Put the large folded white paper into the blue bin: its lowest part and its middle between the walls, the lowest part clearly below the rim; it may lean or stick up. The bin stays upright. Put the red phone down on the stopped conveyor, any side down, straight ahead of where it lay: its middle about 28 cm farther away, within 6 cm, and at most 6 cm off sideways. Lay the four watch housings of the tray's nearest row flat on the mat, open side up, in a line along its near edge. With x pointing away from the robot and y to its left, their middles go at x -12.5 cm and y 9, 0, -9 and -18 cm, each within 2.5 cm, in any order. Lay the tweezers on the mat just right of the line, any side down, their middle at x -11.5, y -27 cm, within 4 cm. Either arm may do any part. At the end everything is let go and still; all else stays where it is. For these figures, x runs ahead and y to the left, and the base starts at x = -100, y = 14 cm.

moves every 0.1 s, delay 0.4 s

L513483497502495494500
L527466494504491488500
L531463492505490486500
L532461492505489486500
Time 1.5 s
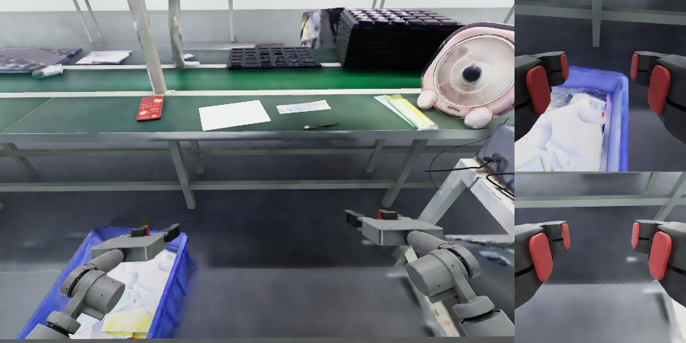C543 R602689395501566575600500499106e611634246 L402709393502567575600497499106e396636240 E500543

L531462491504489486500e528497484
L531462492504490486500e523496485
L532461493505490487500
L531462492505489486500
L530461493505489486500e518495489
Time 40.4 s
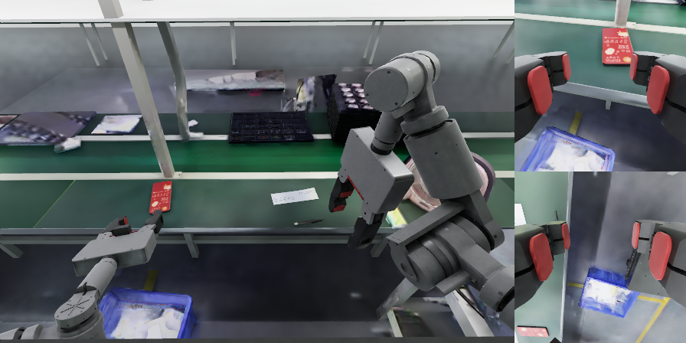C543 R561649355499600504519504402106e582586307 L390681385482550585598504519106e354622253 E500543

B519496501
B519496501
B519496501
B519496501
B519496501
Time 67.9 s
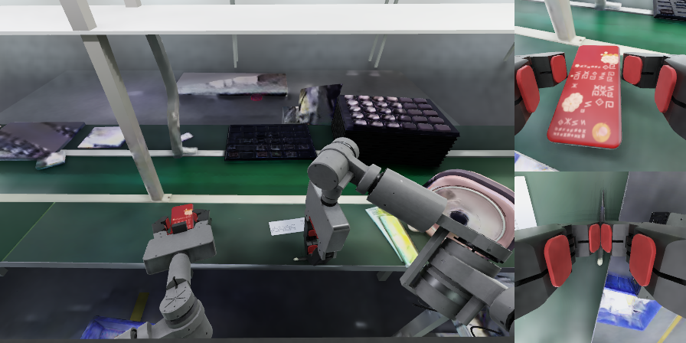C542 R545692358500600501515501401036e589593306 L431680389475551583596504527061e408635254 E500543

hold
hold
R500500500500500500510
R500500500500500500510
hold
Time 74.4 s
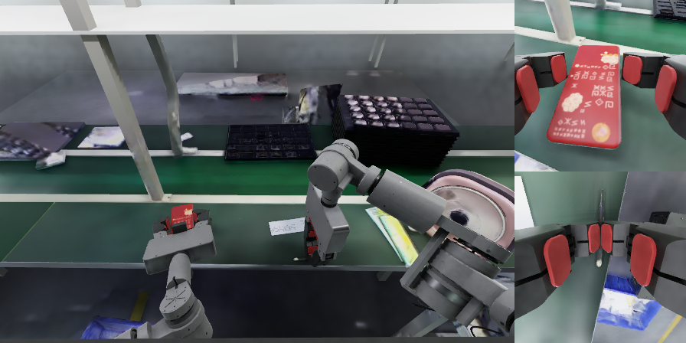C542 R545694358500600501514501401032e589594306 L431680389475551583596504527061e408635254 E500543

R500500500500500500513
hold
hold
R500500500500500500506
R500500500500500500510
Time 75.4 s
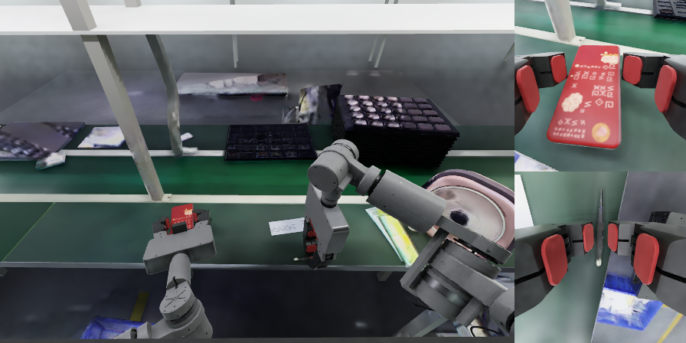C542 R544694358500600501515501401028e589594306 L431680389475551583596504527061e408635254 E500543

hold
R500499500500500500506
R500500500500500500517
hold
hold
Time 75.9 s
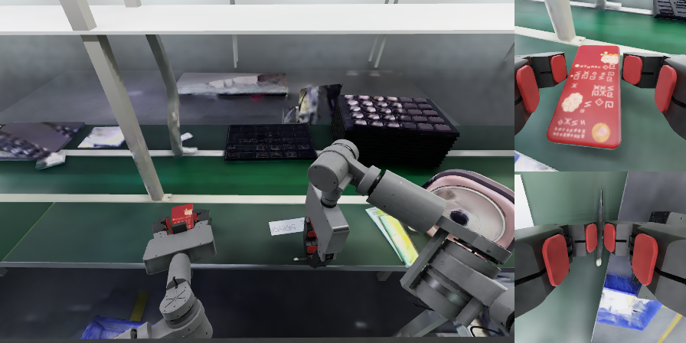C542 R544694358500600501515501401013e589594306 L431680389475551583596504527061e408635254 E500543

R500499500500500500510
R500500500500500500509
hold
hold
R500499500500500500511
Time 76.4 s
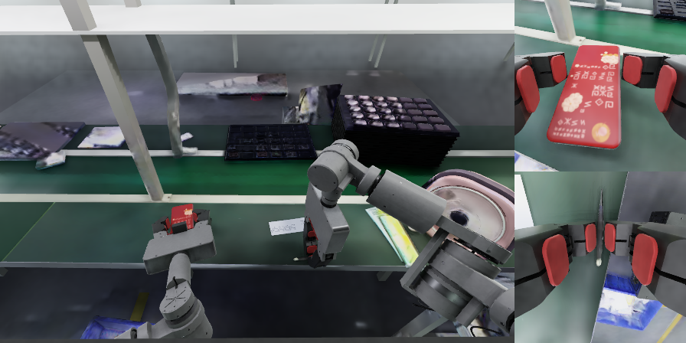C542 R544694358500600501515501401032e589594306 L431680389475551583596504527061e408635254 E500543

hold
hold
hold
R501500500500500500514
hold
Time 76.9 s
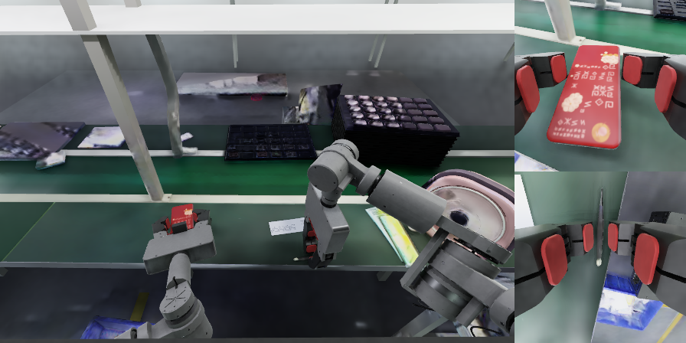C542 R544694358500600501515501401028e589594306 L431680389475551583596504527061e408635254 E500543

hold
R500500500500500500505
R500500500500500500515
hold
hold
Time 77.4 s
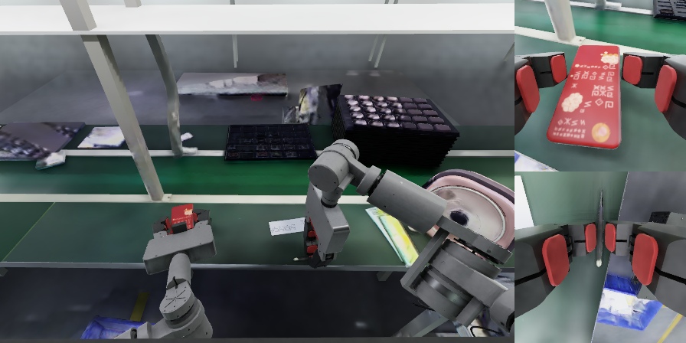C542 R545694358500600501515501401011e589594306 L431680389475551583596504527061e408635254 E500543

hold
R500499500500500500514
R500500500500500500507
R500497500500500500540
R500494500500500500540
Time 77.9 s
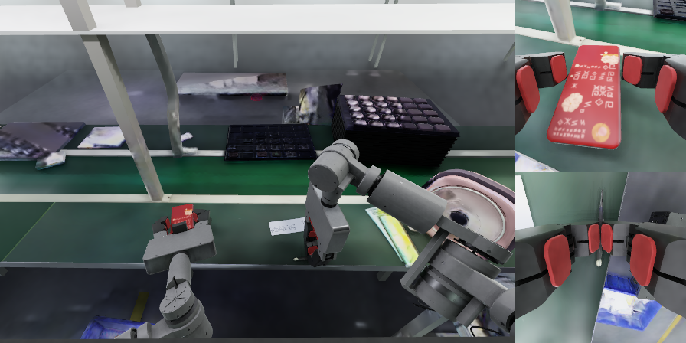C542 R545694358500600501515501401021e589594306 L431680389475551583596504527061e408635254 E500543

R500497499500500500540
R500499500500500500540
R500501500500500500519
R500501500500500500508
hold
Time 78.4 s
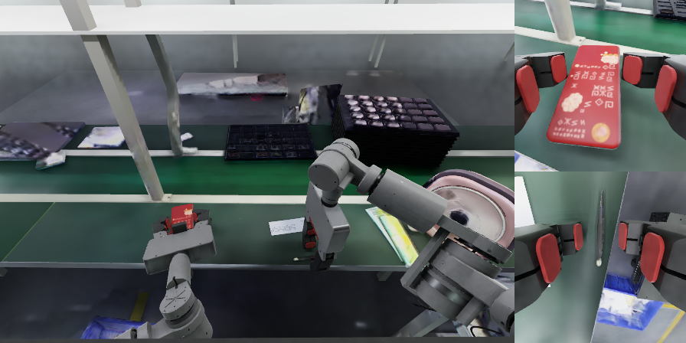C542 R545692358500600501515501401088e589594306 L431680389475551583596504527060e408635254 E500543

hold
hold
hold
hold
hold
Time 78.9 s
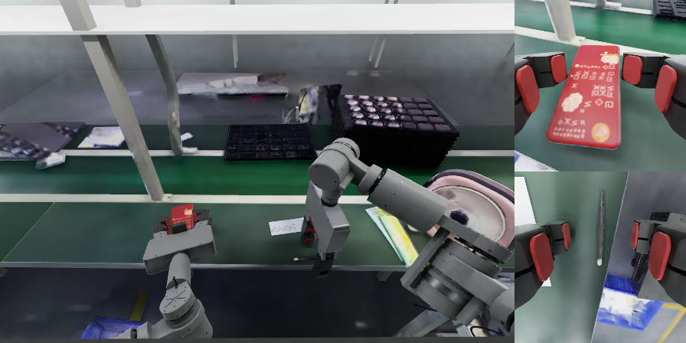C542 R545692358500600501515501401106e589594306 L431680389475551583596504527060e408635254 E500543

R499501500499502500492
R498503500499503500492
R498502500500502500482
R500501500500501500490
R500501500500500500496
R500501500500500500479
R500501501
R500502501500501500480
R500504500500500500470
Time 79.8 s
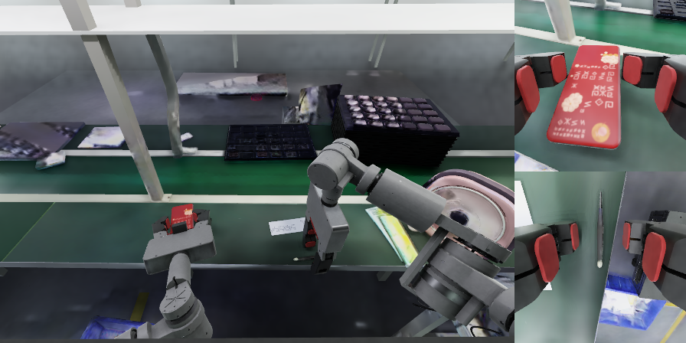C542 R545694358500600500512500401038e589594306 L431680389475551583596504527060e408635254 E500543

R500504500
R500504500
R500503500500501500486
R500503500500501500493
R500504500500500500508
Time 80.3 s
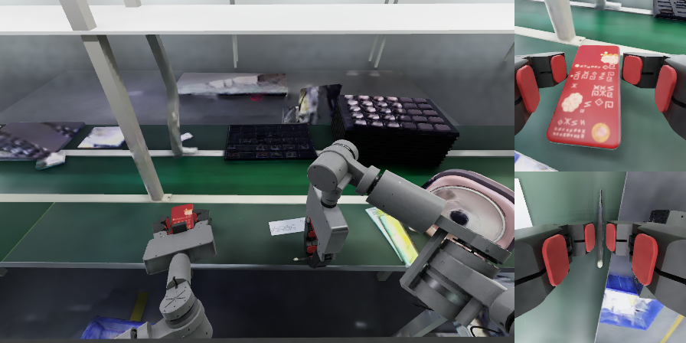C542 R545695358500600500512500401032e589594306 L431680389475551583596504527060e408635254 E500543

R500503500500500500508
R500502501500500500506
hold
R500502500500500500505
hold
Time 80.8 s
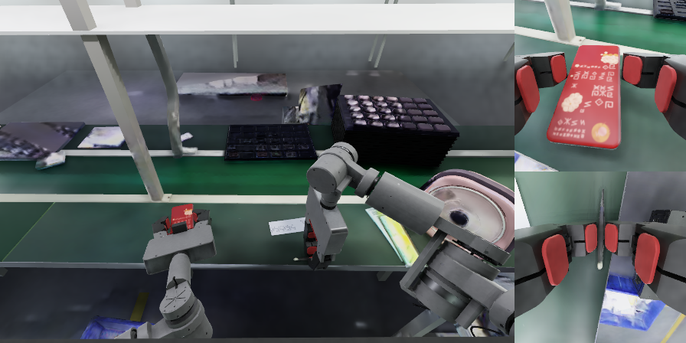C542 R545696358500600500512500401010e588595306 L431680389475551583596504527060e408635254 E500543

R500502500
R500502500
R499502500
R500500500500500500500
R500500500500500500500
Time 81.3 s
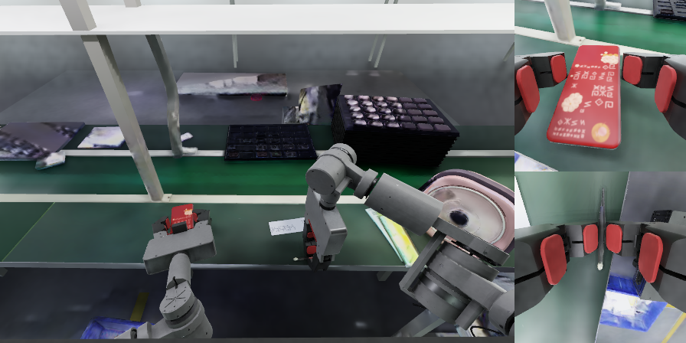C542 R545696358500600501513501401005e588595305 L431680389475551583596504527060e408635254 E500543

R502504498499501500505
R502499498
R504495499
R502494500
R500498500
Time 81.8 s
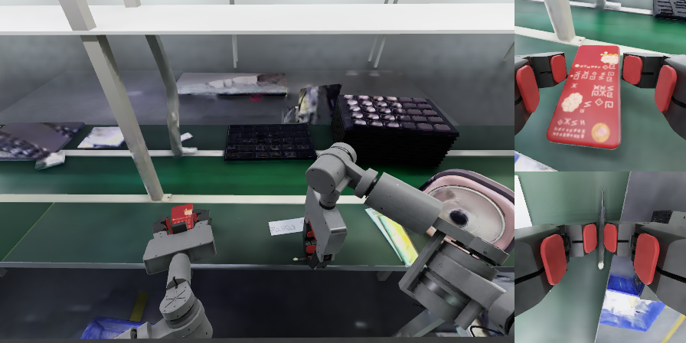C542 R544696358500600501513501401011e588594305 L431680389475551583596504527060e408635254 E500543

R500500500500500500506
R500500500500500500506
R500500500500500500505
R500500500500500500505
R500500500500500500505
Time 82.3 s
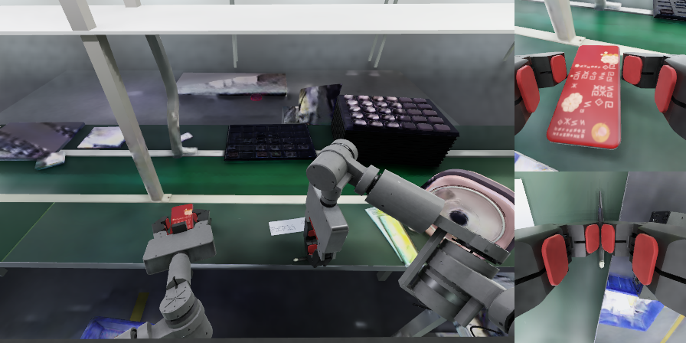C542 R545694358501600501513501401003e588594306 L431680389475551582596504527060e408635254 E500543

R500500500500500500505
hold
hold
hold
hold
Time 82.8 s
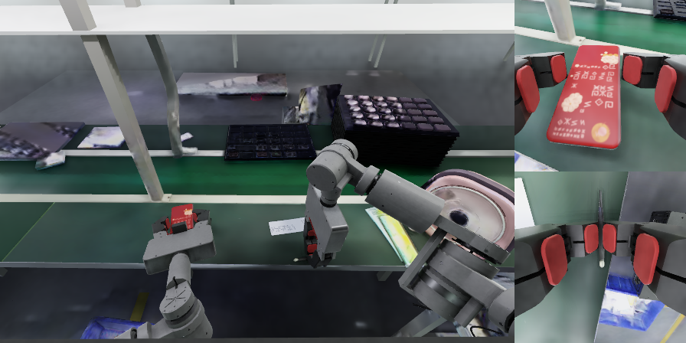C542 R545694358500600501513501401007e588594306 L431680389475551582596504527060e408635254 E500543

hold
R500500500500500500506
R500500500500500500506
hold
hold
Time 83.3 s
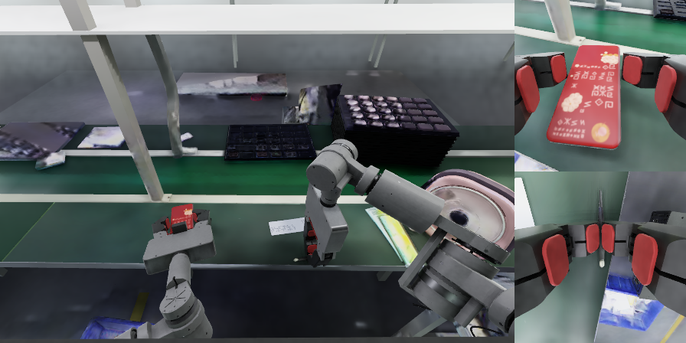C542 R545694358500600501513501401004e588594306 L431680389475551582596504527060e408635254 E500543

hold
hold
hold
hold
R500500500500500500505
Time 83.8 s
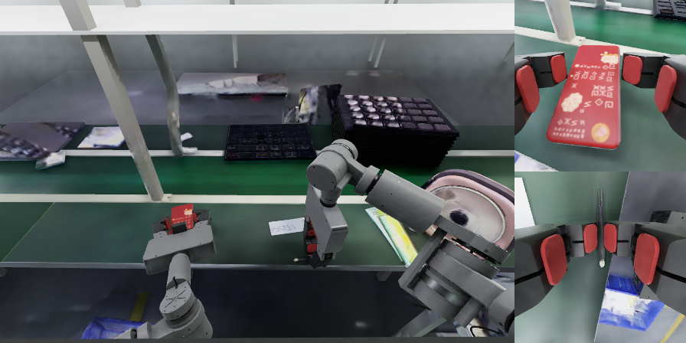C542 R545694358500600501513501401013e588594306 L431680389475551582596504527060e408635254 E500543

R500500500500500500506
R500500500500500500506
R500499500500500500506
R500500500500500500506
R500500500500500500505
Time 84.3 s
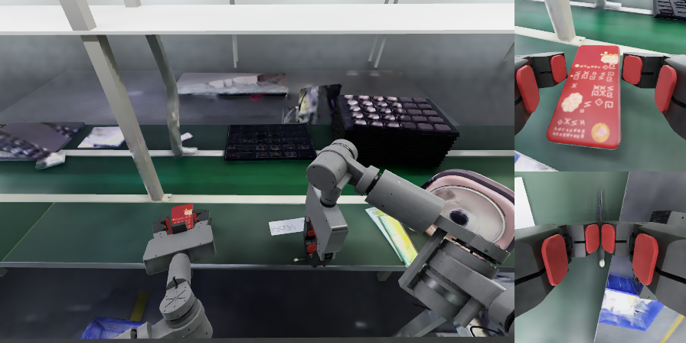C542 R545694358500600501513501401005e588594306 L431680389475551582596504527060e408635254 E500543

R500499500500500500505
R500500500500500500505
hold
hold
hold
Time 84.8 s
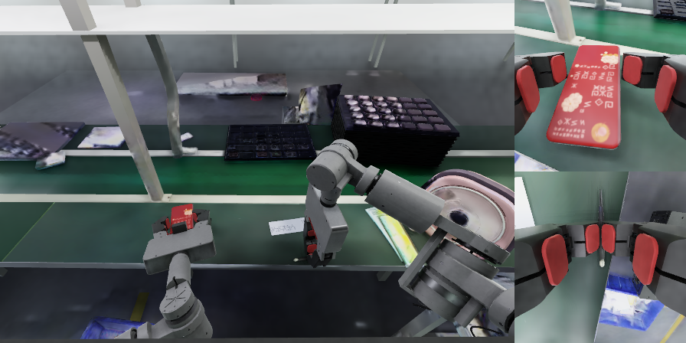C542 R544694358500600501513501401007e588594306 L431680389475551582596504527060e408635254 E500543

hold
R500500500500500500505
R500500500500500500506
R500500500500500500506
R500500500500500500505
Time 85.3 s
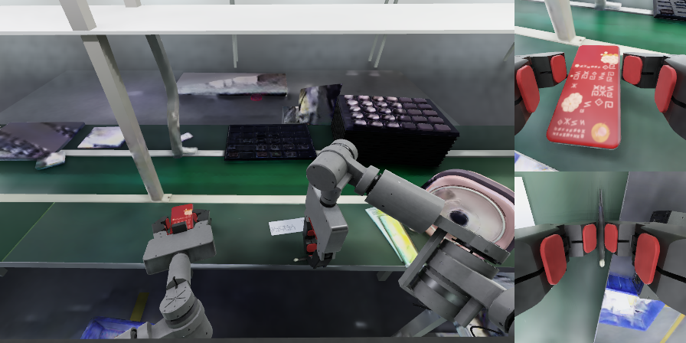C542 R544694359500600501513501401006e588594306 L431680389475551582596504527060e408635254 E500543

hold
hold
R500499500500500500505
R500499500500500500506
R500500500500500500506
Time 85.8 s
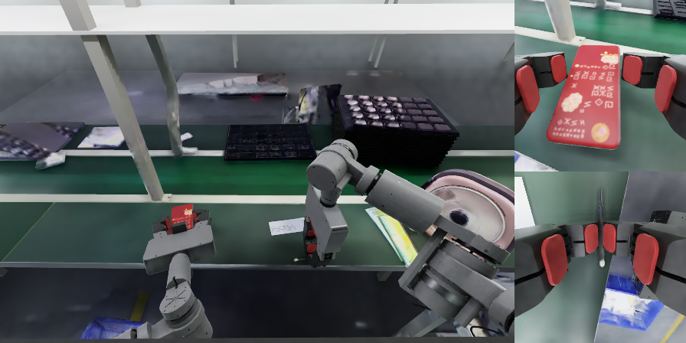C542 R544694359500600501513501401011e588594306 L431680389475551582596504527060e408635254 E500543

R500500500500500500506
R500500500500500500506
R500500500500500500505
hold
R500500500500500500505
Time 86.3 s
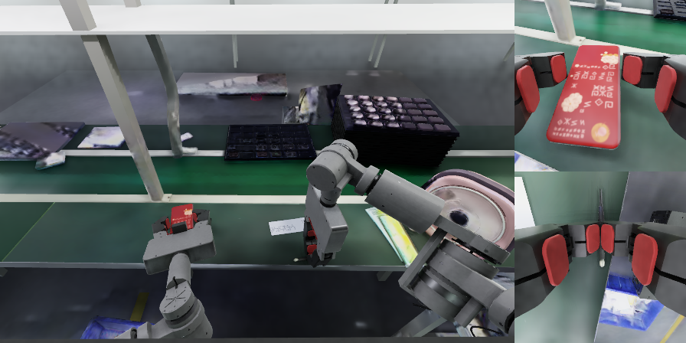C542 R544694359500600501513501401003e588594306 L431680389475551583596504527060e408635254 E500543

hold
hold
hold
hold
hold
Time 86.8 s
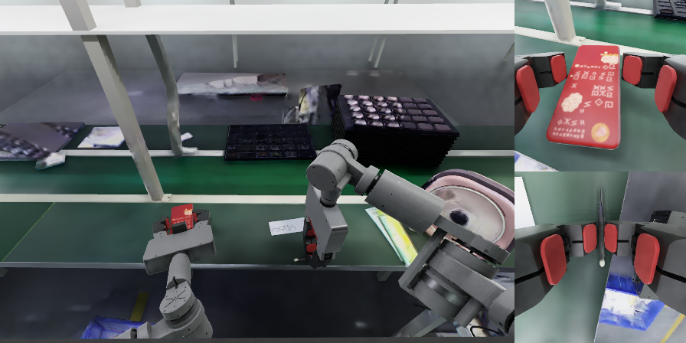C542 R544694359500600501513501401012e588594306 L431680389475551583596504527060e408635254 E500543

hold
hold
R500499500500500500505
R500500500500500500506
R500500500500500500506
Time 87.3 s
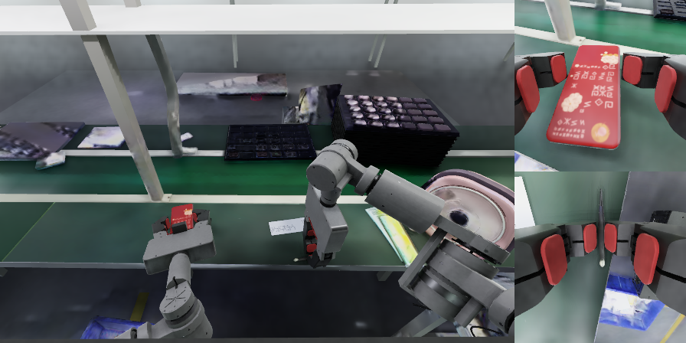C542 R544694359500600501513501401012e588594306 L431680389475551583596504527060e408635254 E500543

R500500500500500500506
R500499500500500500506
R500499500500500500506
R500500500500500500505
R500500500500500500505
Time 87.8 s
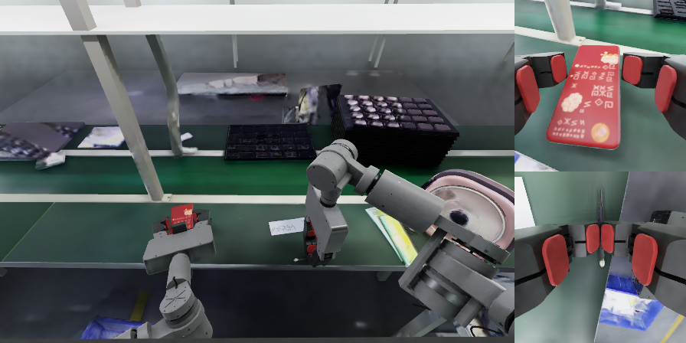C542 R544694359500600501513501401003e588594306 L431680389475551583596504527060e408635254 E500543

hold
R500500500500500500505
R500500500500500500505
hold
hold
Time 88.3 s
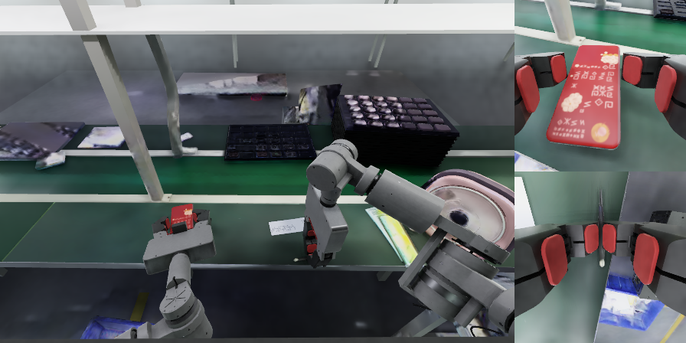C542 R544694358500600501513501401007e588594306 L431680389475551583596504527060e408635254 E500543

R500500500
R500501499500500500505
R500502500
hold
R500501500
R500501499
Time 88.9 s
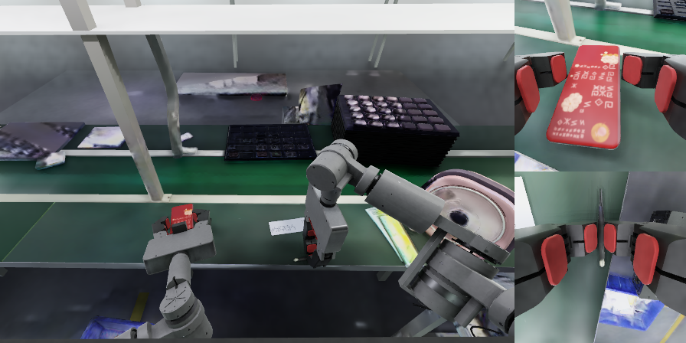C542 R544694358500600501513501401018e588594306 L431680389475551582596504527060e408635254 E500543

R500502500
hold
R500501500
R500501500
R500502500
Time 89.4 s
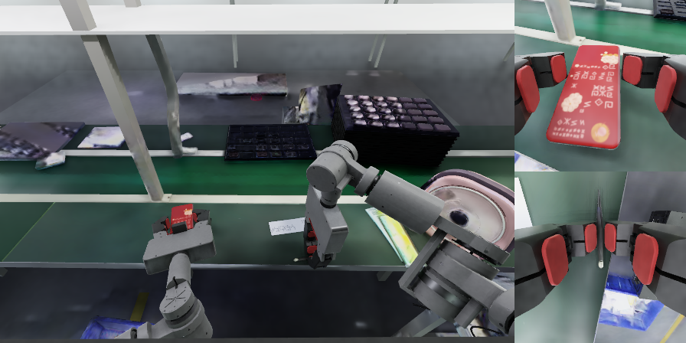C542 R545695358500600501513500401019e588594306 L431680389475551583596504527060e408635254 E500543

hold
hold
R500500499500500500496
R499501499500500500495
hold
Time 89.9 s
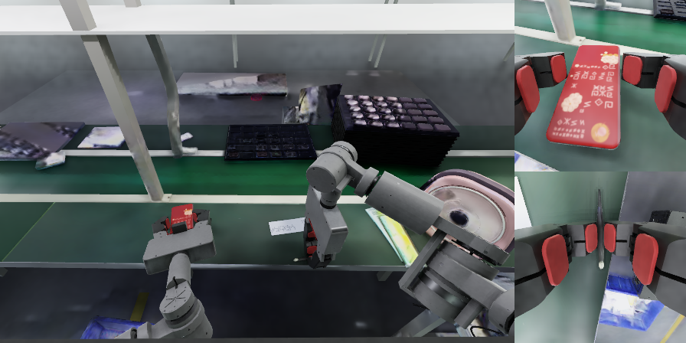C542 R545695358500600500513500401014e588594306 L431680389475551582596504527060e408635254 E500543

hold
R500501500500500500496
hold
hold
hold
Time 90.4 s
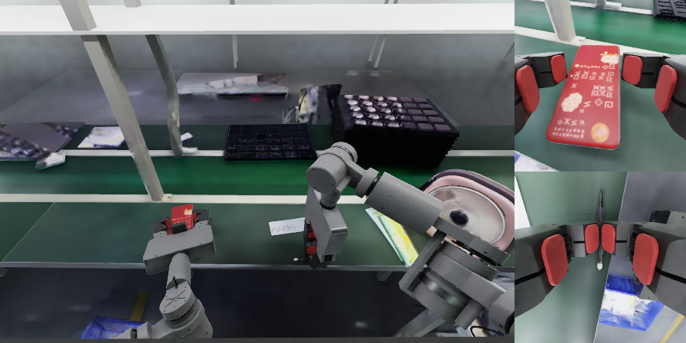C542 R545696358500600500513500401003e588595305 L431680389475551583596504527060e408635254 E500543

hold
hold
hold
hold
R500491500
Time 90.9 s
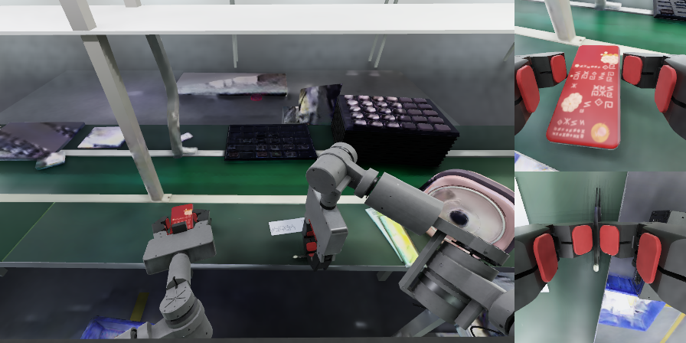C542 R545696358500600500513500401002e588594306 L431680389475551583596504527060e408635254 E500543

R501482500
R500479500
R500480500
R500489500
R500497499
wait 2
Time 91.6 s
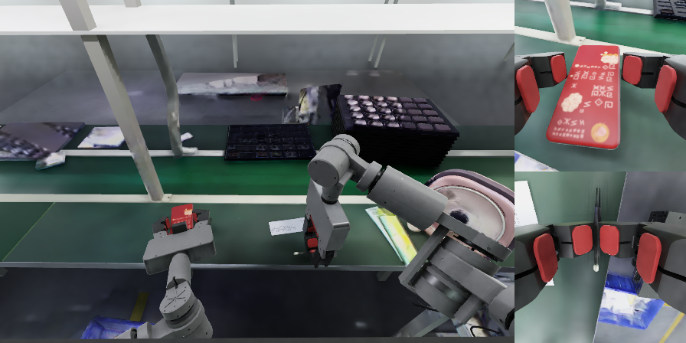C542 R545689358500600501513501401002e588593307 L431680389475551582596504527060e408635254 E500543

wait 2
R501500501e501500500
R505500502500498500498e504500500
R509501503500494500498e507500501
R513502505500491500498e509500501
R517502506500489500498e511500501
R521502507500487500498e513499502
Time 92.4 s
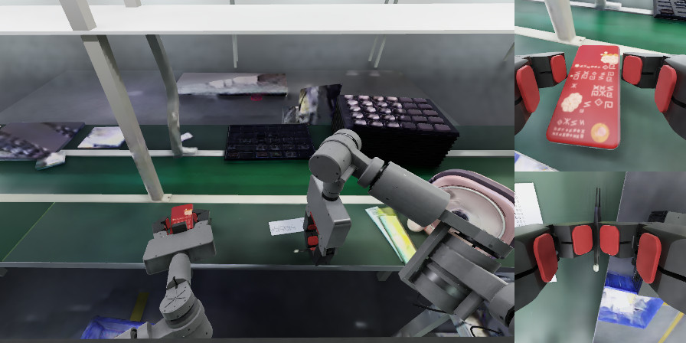C542 R546688358500600501514501401002e590592307 L431680389475551582596504527060e408635254 E500543

R523502507499485500498e514498502
R526503508499484500498e515498502
R528503509500482500498e518498501
R530502509500481500498e519498501
R531502508500481500498e519498500
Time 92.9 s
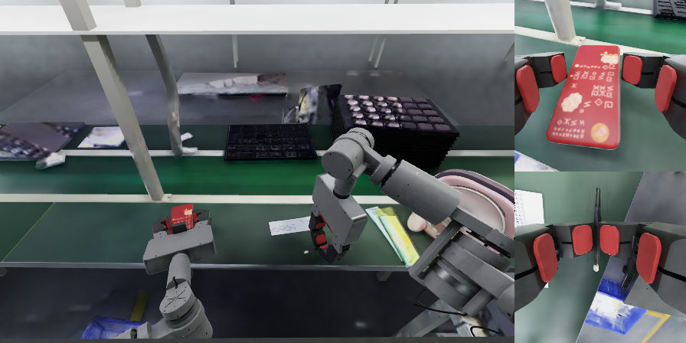C542 R555689361501600500536500407002e596592308 L431680389475551583596504527060e408635254 E500543

R530501507500481500498e519498500
R531501507500482500498e519497499
R530501507500482500498e518497499
R530501506500482500498e518497499
R527500505500483501498e517497498
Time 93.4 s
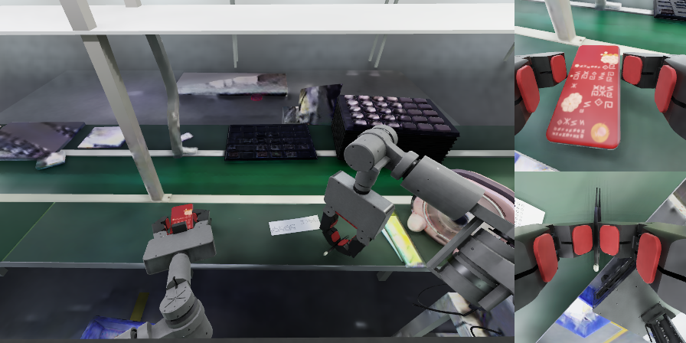C542 R571690365501600499566499425002e605591308 L431680389475551583596504527060e408635254 E500543

R525500505500485501498e516498498
R523500504500487500498e513498498
R519499503501489500498e512498498
R515499502501490500498e510499498
R511500501500493500498e506498499
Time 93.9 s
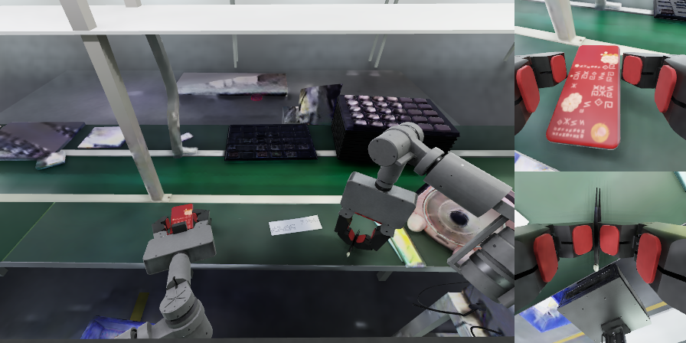C542 R586691368500600500587500450002e614590307 L431680389475551583596504527060e408635254 E500543

R506500501500496500498e503498500
R502500501e501499500
hold
hold
hold
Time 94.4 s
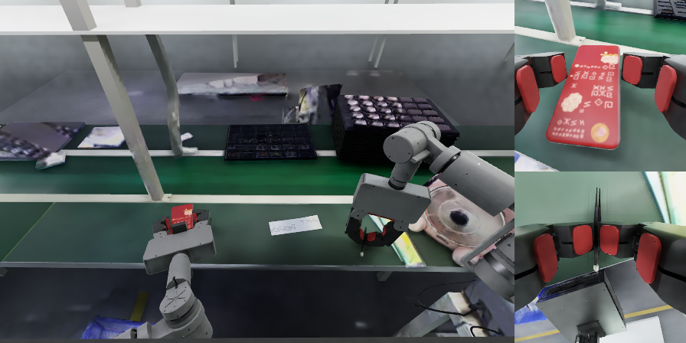C542 R593690369500600500593500464002e619589306 L431680389475551582596504527060e408635254 E500543

hold
R500502500
R500504500
R500504500
R501503500
R501503500
R500504500e493507499
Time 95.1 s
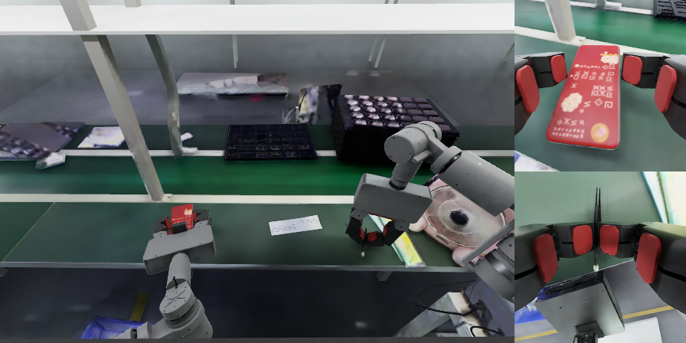C542 R593691370500600501593500464002e619589306 L431680389475551582596504527060e408635254 E500543

R500504500e492508498
R502504500
R499503500
R500503500
R501503500
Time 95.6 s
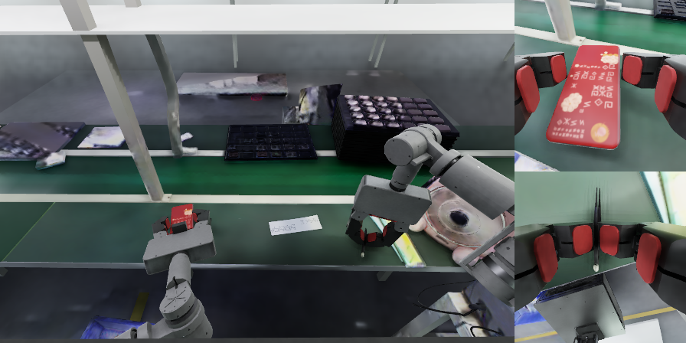C542 R594693370500600501593500464002e618591306 L431680389475551582596504527060e408635254 E500543

R500504500
R500504500
R500502500
Re494504499
Re494504499
